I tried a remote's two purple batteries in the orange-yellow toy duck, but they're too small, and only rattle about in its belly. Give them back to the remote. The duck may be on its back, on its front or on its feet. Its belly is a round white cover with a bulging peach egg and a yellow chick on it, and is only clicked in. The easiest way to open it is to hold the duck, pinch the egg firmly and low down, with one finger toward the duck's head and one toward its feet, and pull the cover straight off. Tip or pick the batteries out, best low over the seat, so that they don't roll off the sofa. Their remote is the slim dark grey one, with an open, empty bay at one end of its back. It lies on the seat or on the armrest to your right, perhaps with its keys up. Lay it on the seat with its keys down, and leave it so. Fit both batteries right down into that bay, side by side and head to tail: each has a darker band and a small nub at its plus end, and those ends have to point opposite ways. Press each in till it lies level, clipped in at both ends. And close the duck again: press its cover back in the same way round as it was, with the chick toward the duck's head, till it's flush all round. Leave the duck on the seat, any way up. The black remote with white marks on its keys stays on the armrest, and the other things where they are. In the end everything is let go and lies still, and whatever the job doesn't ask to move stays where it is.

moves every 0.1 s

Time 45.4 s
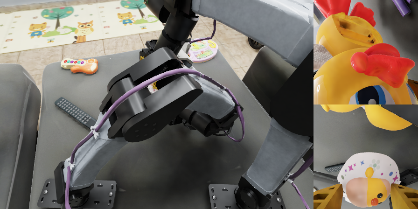C555 R500590334463593493550514415049 L510617342445532577484587453081

R483483508 L503494500508489471490
R482480505 L504495500509489466490
R481481502 L506493501511488462490
R486486499 L506492501512489460490
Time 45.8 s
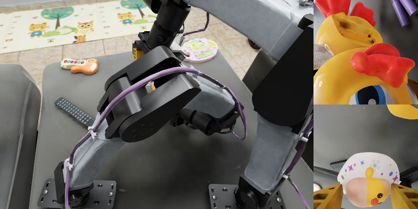C555 R495586337461592494551516415049 L511618342447537576505591459081

R492490498 L505494501512489460490
R497493497 L504497501511489461490
R497493498 L506498502511489460490
R496492500 L506497503512490460490
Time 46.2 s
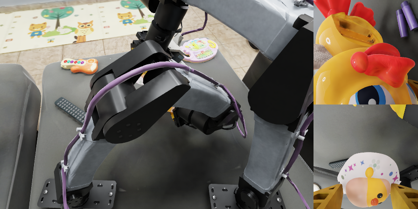C555 R495586337462592493551515415049 L512619341452544576530590468081

R495492500 L506495503513490459490
R496493500 L506492504514491459490
R498497500 L507490504514491458490
L506489503514492458490
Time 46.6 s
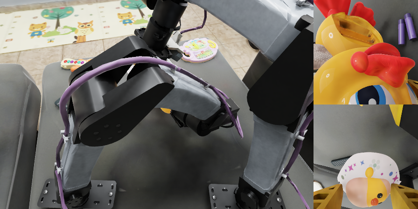C555 R494584336461592494550516415049 L511619340459547578553582479081

L507488501515492458490
L506488499515493457490
L506488497515494457490
L504489494516495457490
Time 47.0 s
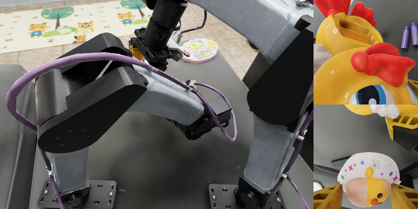C555 R494584336461592494550516415049 L508619338466548581573568490081

L506489492516496456490
L506490489517497456490
L505489488518497456490
L503489486518497456490
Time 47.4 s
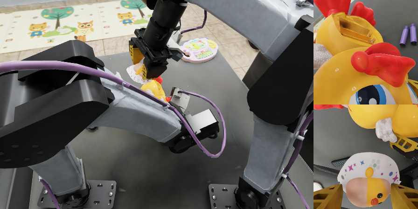C555 R494584336462592495550516415049 L504621332477547585588548497081

L501487485519497456490
L498486483520497455490
L496485481520497455490
L495485480519497456490
